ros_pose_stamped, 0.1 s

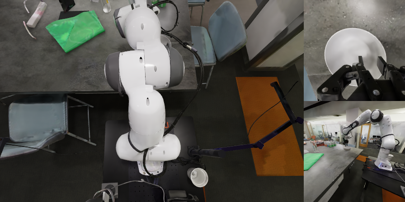R 639 -48 117, -6 -21 -98, 26 94 -21, 36. Camera -14 -14 903, 31 -2 -95, -6 -100 0
pose: {position: {x: 0.6387, y: -0.0475, z: 0.1171}, orientation: {x: -0.132, y: -0.985, z: 0.106, w: 0.017}}
gripper: {position: 0.0356}

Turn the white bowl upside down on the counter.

pose: {position: {x: 0.6548, y: -0.0192, z: 0.0955}, orientation: {x: -0.074, y: -0.992, z: 0.105, w: 0.007}}
gripper: {position: 0.0355}
